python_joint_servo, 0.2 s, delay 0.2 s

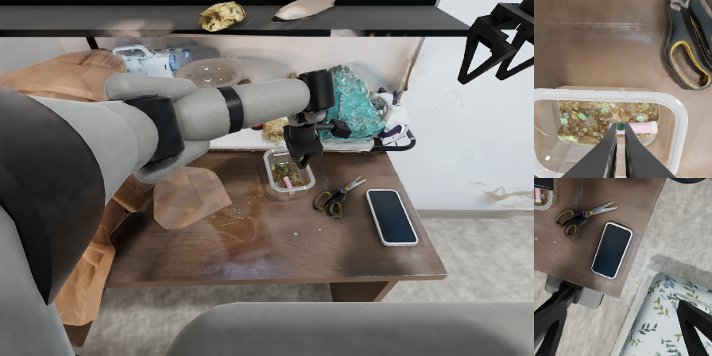R joints -94 57 -62 -83 57 89 -46, 477 -298 339, 13 14 -98, 35 -93 -9, 89. L joints -61 7 -64 -78 1 67 -59, 544 -34 76, 5 -9 -99, -98 -20 -3, 6. Torso joints 579. Base. Camera 62 58 527, 69 -1 -72, 0 -100 1
right.servo_j([-1.637, 1.001, -1.088, -1.454, 0.998, 1.549, -0.800])
right.gripper.move(0.089)
left.servo_j([-1.057, 0.129, -1.113, -1.365, 0.009, 1.178, -1.035])
left.gripper.move(0.006)
torso.move(0.579)
base.move(0.000, 0.000, 0.000)

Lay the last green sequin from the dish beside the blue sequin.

left.servo_j([-1.057, 0.132, -1.113, -1.369, 0.013, 1.182, -1.043])
left.gripper.move(0.003)
